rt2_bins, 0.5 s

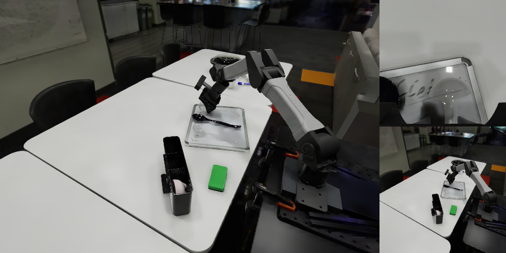R 449 -404 32, 54 -13 -83, 7 -98 20, 40. Camera 152 490 591, 34 -74 -58, -90 -43 1

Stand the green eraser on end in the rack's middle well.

0 137 119 179 116 113 126 117
